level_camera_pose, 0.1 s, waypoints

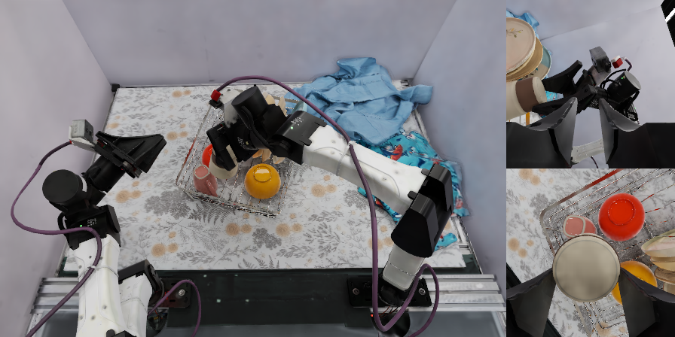R -77 615 420, -65 63 42, 64 16 75, 67. L -213 505 377, 57 -15 81, 8 -97 -24, 26. Camera 849, -2 86 52, 100 2 0
R481654355435563542564516575067 L447626344557485581508403476026

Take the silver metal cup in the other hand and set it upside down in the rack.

R481659355445572542564504576051 L447626344557485581509403476026
